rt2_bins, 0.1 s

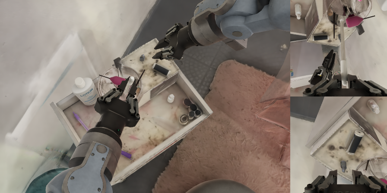R 606 -162 182, 41 34 -85, -64 77 1, 27. L 546 -37 295, 50 -69 -52, 86 47 21, 12. Camera 366 63 876, 22 -17 -96, -61 -79 0

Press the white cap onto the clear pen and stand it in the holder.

0 128 128 128 128 128 128 186 130 129 122 128 130 130 255
